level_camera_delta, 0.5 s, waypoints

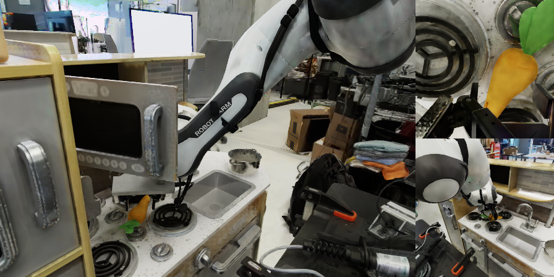R -168 447 610, -11 97 21, -97 -5 -24, 67. Camera 476, 2 36 93, 100 -4 0

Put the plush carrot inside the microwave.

R497504502500500501501
